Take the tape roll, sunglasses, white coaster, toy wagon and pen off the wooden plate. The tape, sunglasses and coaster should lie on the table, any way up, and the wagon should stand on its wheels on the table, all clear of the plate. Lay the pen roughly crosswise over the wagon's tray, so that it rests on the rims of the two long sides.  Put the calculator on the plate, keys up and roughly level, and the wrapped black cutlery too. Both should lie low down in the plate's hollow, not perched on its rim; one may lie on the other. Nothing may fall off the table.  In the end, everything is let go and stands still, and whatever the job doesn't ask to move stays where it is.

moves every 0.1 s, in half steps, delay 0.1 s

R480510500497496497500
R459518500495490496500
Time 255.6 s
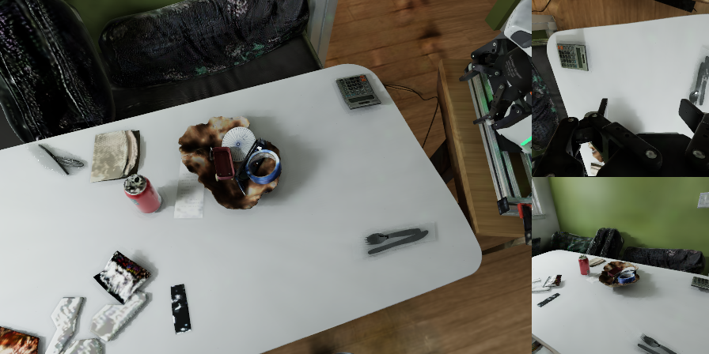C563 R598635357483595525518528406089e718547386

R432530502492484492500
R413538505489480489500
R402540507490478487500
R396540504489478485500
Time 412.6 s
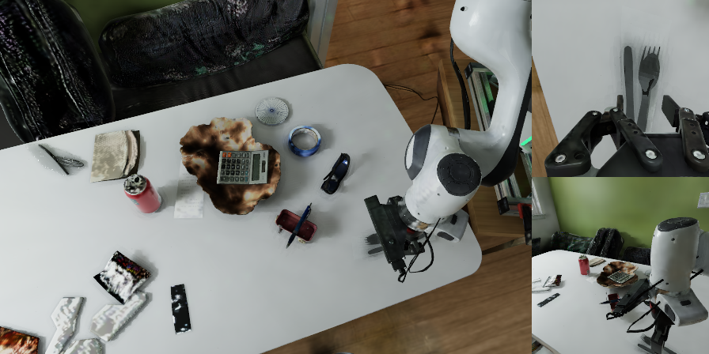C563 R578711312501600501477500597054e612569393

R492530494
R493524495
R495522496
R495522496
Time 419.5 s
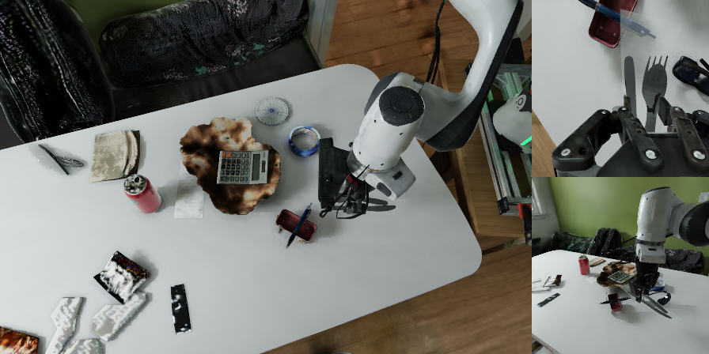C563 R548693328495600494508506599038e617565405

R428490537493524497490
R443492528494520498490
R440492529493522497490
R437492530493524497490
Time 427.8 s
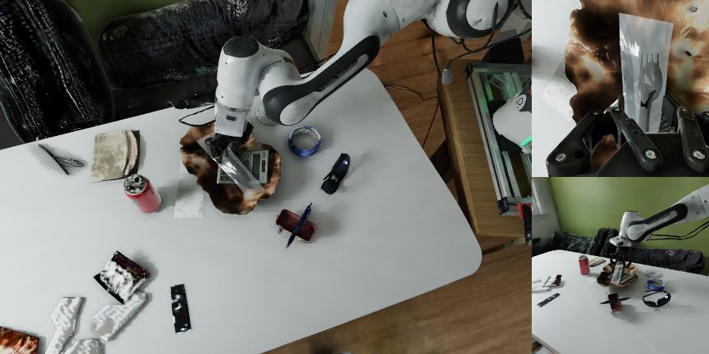C563 R470705368481597485576524560051e597611400

R562386513
R589378511
R611382510
R624390509
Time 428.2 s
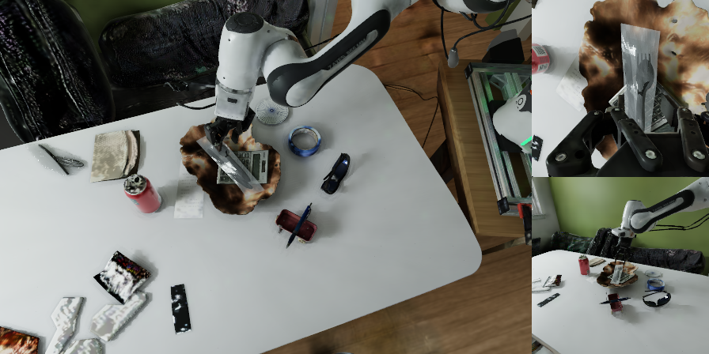C563 R473692371480597485576525560051e599600405

R619410506501500498534
R610430503501500498534
R585458499499500497532
R565476495498500499523
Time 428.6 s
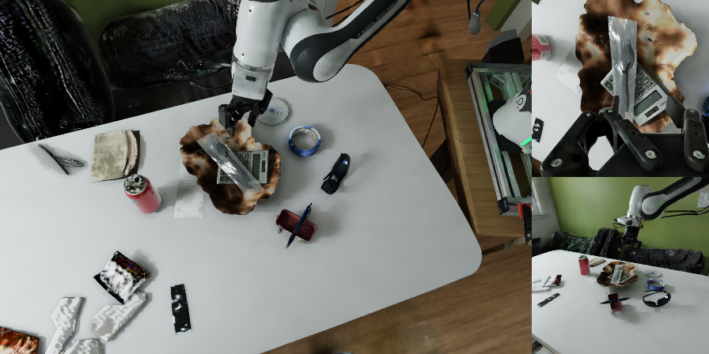C563 R484679373481597486576524560067e606584412

R545486491498500499514
R533490488496500500505
R527488487
R522486488
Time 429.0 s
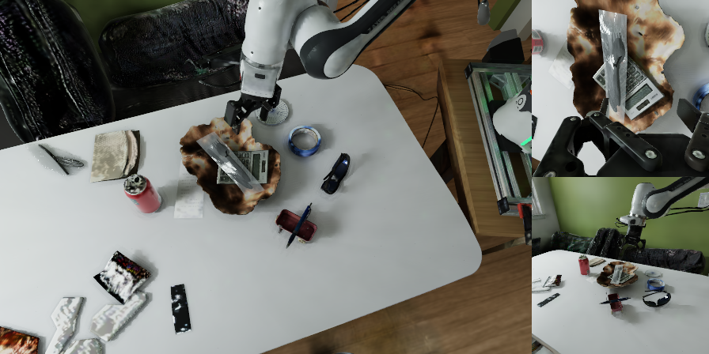C563 R488678373482597486576523561085e609580413

R523488492
R523494492
R518502493
R512506492
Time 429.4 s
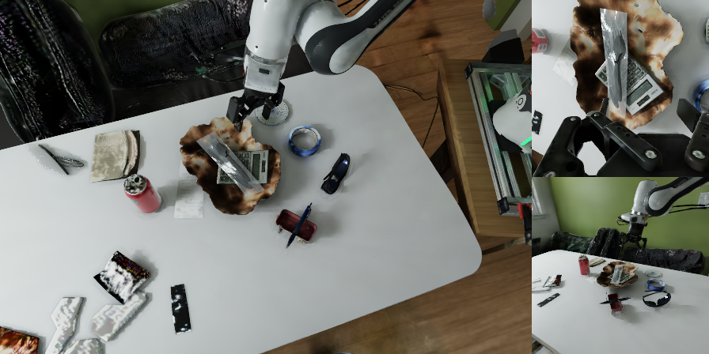C563 R490676373481597485576524560085e611577414

R502506494
R497504497
R494502500
R493500501
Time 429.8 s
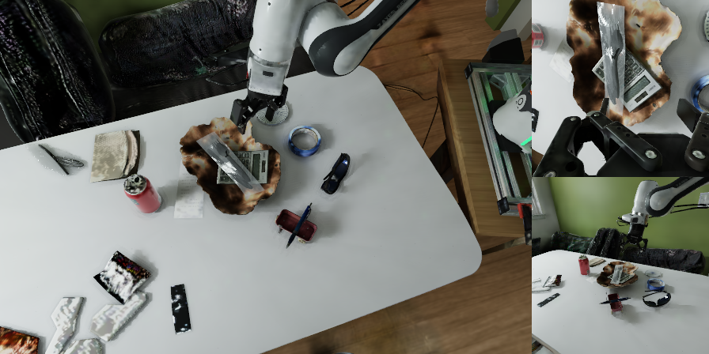C563 R491676372481597485576524560085e611576414

R494502500
R494502500
R494502500
R494502500
R494502500
R494502500
R494502500
R494502500
R494502500
R496502498
R497502497
R499502497
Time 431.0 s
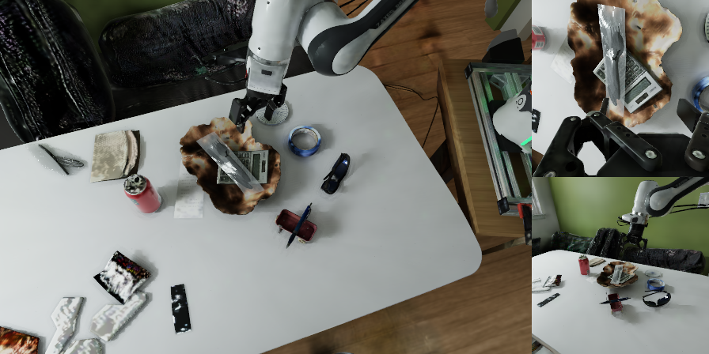C563 R491676372481597485576524560085e611576414

hold
hold
hold
hold
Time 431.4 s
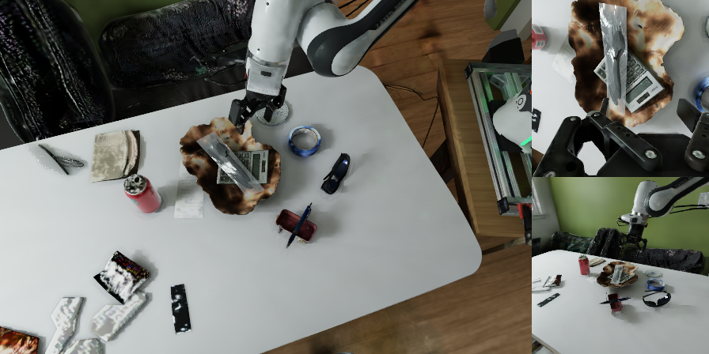C563 R490676372481597484576525560085e611577414

hold
hold
hold
hold
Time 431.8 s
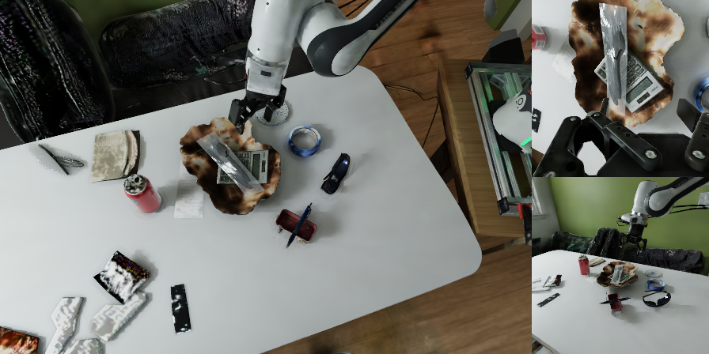C563 R490676372481597484576525560085e611577414

done
